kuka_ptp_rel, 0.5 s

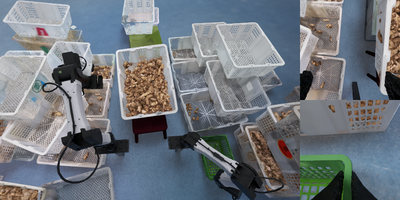R joints -138 160 58 47 -43 -30, -220 -579 107, 13 -79 -60, -98 -3 -17, 12. L joints 12 77 98 -85 6 11, 271 274 607, 44 0 -90, -1 -100 -1, 94. Camera -170 -18 1214, 47 -1 -88, -6 -100 -2

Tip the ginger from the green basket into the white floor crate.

R: PTP_REL {A1 -0.13, A2 2.08, A3 1.25, A4 0.91, A5 -0.29, A6 0.14}
R: GRIP(32.0)
